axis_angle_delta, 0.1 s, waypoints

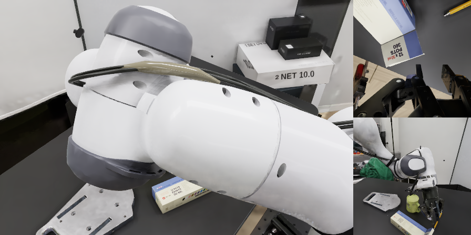R 386 -298 122, -37 -29 -88, 61 -79 1, 33. Camera 58 344 851, 45 -59 -67, -80 -60 0

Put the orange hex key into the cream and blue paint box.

position: 3.6 -1.0 -0.4; rotation: 0.34 -0.53 -0.78 19.3; gripper: 3.4
